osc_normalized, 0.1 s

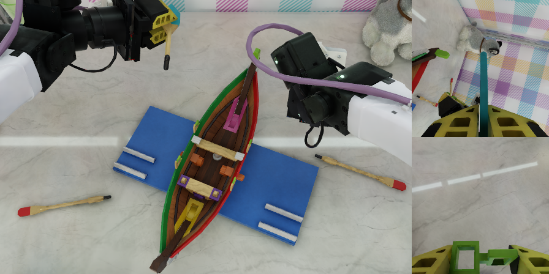R 378 -190 143, 53 -27 -81, -27 -95 14, 43. L 445 77 293, 47 -82 -33, 29 -21 93, 5. Camera 12 2 714, 46 3 -89, 1 -100 -2

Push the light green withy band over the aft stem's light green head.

[0.113, 0.103, 0.052, -0.004, -0.099, -0.003, 1.00, 0.006, 0.005, -0.025, 0.002, 0.012, 0.009, 1.00]
